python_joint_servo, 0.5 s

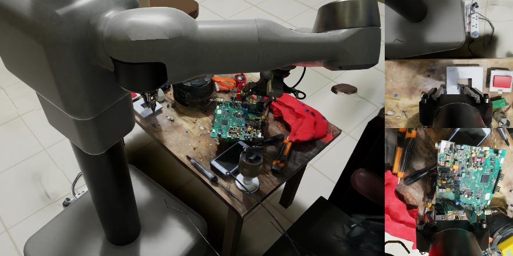R joints 32 42 -100 91 -79 33 2, 488 -179 112, 15 31 -94, -59 79 17, 74. L joints 149 62 -63 -111 32 1 36, 309 136 28, 6 -4 -100, 16 99 -3, 27. Camera -325 -591 947, 52 44 -73, 64 -77 0
right.servo_j([0.567, 0.739, -1.745, 1.592, -1.380, 0.579, 0.043])
right.gripper.move(0.074)
left.servo_j([2.593, 1.089, -1.105, -1.940, 0.554, 0.016, 0.623])
left.gripper.move(0.027)

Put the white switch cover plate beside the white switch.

right.servo_j([0.410, 0.902, -1.694, 1.725, -1.219, 0.450, -0.270])
right.gripper.move(0.033)
left.servo_j([2.624, 1.096, -1.103, -1.915, 0.568, 0.024, 0.623])
left.gripper.move(0.038)
